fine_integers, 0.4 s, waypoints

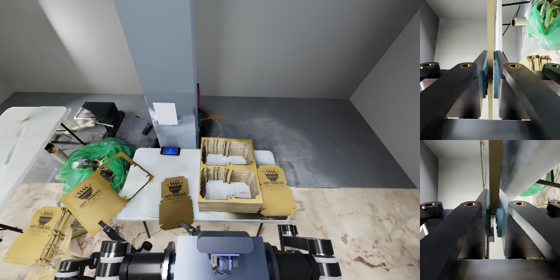R 259 210 24, 48 88 -1, -2 0 -100, 4. L 255 720 56, 55 83 -1, 0 -1 -100, 5. Camera -46 56 1305, 63 -2 -78, 0 -100 3
25912,21039,2423,-15402,4105,-3814,448,25512,71953,5587,-15286,4569,-4643,458

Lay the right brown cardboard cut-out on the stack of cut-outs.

21562,17727,15188,-14619,1734,-2637,0,25507,71952,5589,-15289,4554,-4662,0
